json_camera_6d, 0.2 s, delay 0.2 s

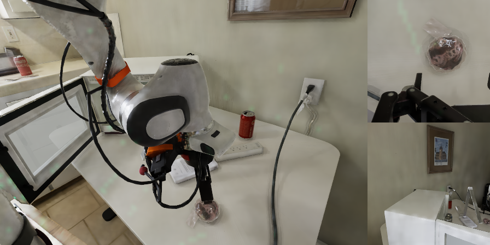R 59 180 509, 19 85 50, -4 -50 87, 88. Camera 519, -5 -86 -50
{"arm": {"position": [0.059, 0.180, 0.509], "rotation": [-0.981, 0.185, 0.059, -0.042, -0.497, 0.867], "gripper": 0.088}}

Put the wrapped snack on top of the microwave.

{"arm": {"position": [0.071, 0.242, 0.545], "rotation": [-0.984, 0.174, 0.044, -0.051, -0.505, 0.862], "gripper": 0.089}}
